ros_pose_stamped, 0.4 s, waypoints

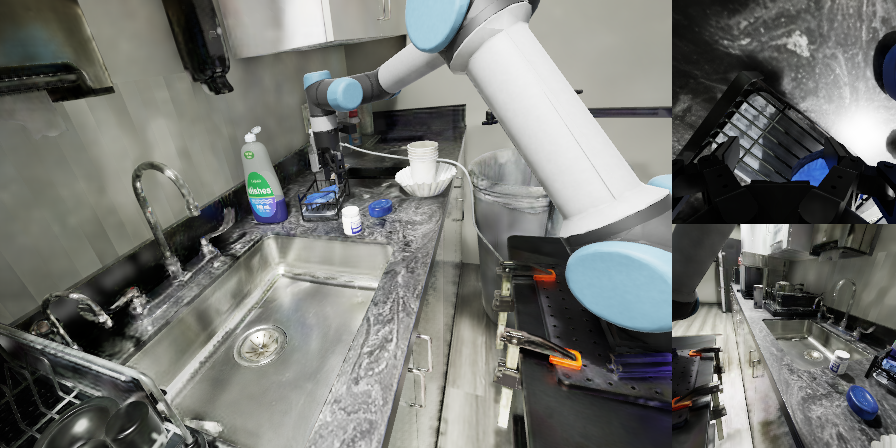R 674 -353 234, 0 1 -100, -73 68 1, 75. Camera 284 524 574, 37 -81 -46, -93 -35 -15
pose: {position: {x: 0.6738, y: -0.3531, z: 0.2338}, orientation: {x: 0.401, y: -0.916, z: -0.004, w: 0.001}}
gripper: {position: 0.0752}

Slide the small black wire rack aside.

pose: {position: {x: 0.6742, y: -0.3330, z: 0.2402}, orientation: {x: 0.402, y: -0.916, z: -0.002, w: 0.000}}
gripper: {position: 0.0780}
